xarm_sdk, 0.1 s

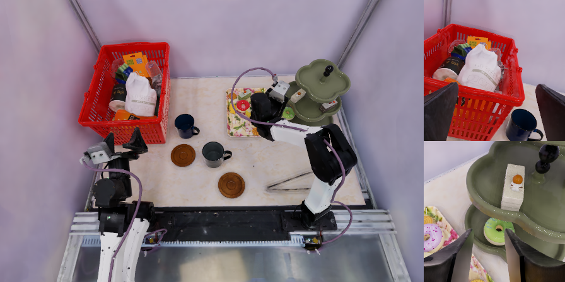R 450 -233 180, 75 -65 -13, -66 -76 1, 35. L 206 323 345, 94 15 31, 7 -97 25, 86. Camera -170 27 954, 49 3 -87, 0 -100 -4
right.set_servo_cartesian([449.8, -232.8, 180.5, 174.9, -82.5, -35.9])
right.set_gripper_position(348)
left.set_servo_cartesian([206.0, 323.5, 345.3, 38.3, -66.6, 148.5])
left.set_gripper_position(850)

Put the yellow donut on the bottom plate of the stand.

right.set_servo_cartesian([447.3, -183.9, 142.5, 180.2, -74.5, -17.4])
right.set_gripper_position(358)
left.set_servo_cartesian([206.0, 323.5, 345.5, 38.2, -66.5, 148.6])
